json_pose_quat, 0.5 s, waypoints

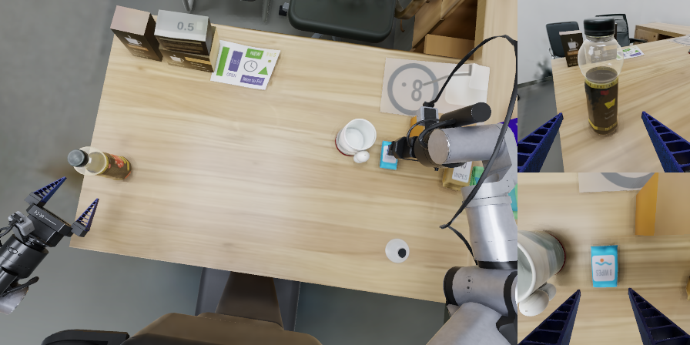R 477 -374 90, 17 0 -98, 0 -100 0, 65. L 248 466 136, 89 -39 -21, -40 -91 -1, 102. Camera 282 1 908, 10 1 -99, 15 -99 0
{"right": {"position": [0.477, -0.374, 0.090], "rotation": [0.002, -0.996, -0.001, -0.087], "gripper": 0.065}, "left": {"position": [0.248, 0.466, 0.136], "rotation": [0.128, 0.760, -0.163, 0.616], "gripper": 0.102}}

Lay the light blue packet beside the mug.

{"right": {"position": [0.477, -0.374, 0.096], "rotation": [0.002, -0.996, -0.002, -0.088], "gripper": 0.066}, "left": {"position": [0.248, 0.465, 0.136], "rotation": [0.127, 0.760, -0.163, 0.616], "gripper": 0.103}}
